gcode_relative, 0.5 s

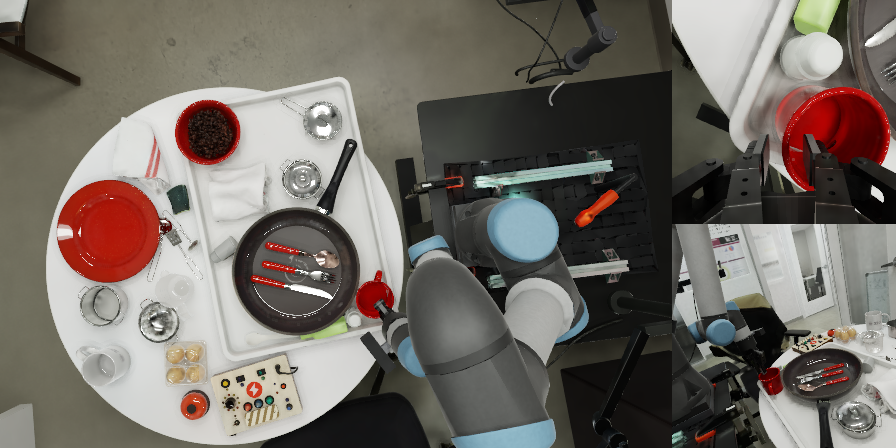R 238 161 94, 10 -16 -98, 49 -85 19, 26. Camera 354 -11 1371, -2 -5 -100, -99 14 1

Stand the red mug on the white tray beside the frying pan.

G91 G1 X1.0 Y-1.4 Z-10.8 A0.0 B0.0 C0.0 S0.2
